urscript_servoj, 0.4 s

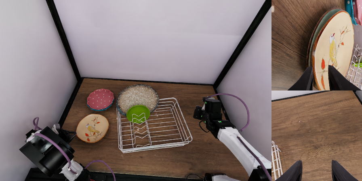R joints 6 70 46 -15 11 13, 365 -303 172, 78 -12 -62, -20 -98 -6, 37. L joints 60 86 39 -44 50 10, 215 425 63, 65 -39 -65, 48 -46 75, 19. Camera -130 61 859, 67 2 -74, 6 -100 2
servoj([0.0981, 1.2202, 0.7957, -0.2553, 0.1900, 0.2298]) # right
rq_move(149) # right
servoj([1.0439, 1.4992, 0.6846, -0.7711, 0.8673, 0.1723]) # left
rq_move(200) # left

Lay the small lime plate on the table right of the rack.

servoj([0.2299, 1.2012, 0.8702, -0.3348, 0.1113, 0.0076]) # right
rq_move(151) # right
servoj([1.0711, 1.4073, 0.8987, -1.1167, 0.8649, 0.2408]) # left
rq_move(123) # left
